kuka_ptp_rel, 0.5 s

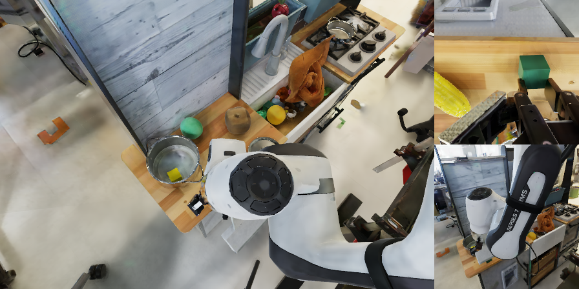R joints 33 66 -6 -87 -23 169 51, 640 329 39, 32 0 -95, -3 100 -1, 28. Camera 508 423 616, 33 -30 -90, -67 -74 0

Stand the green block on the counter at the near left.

PTP_REL {A1 -0.12, A2 0.00, A3 0.09, A4 0.01, A5 -0.27, A6 -0.02, A7 0.13}
GRIP(0.0)
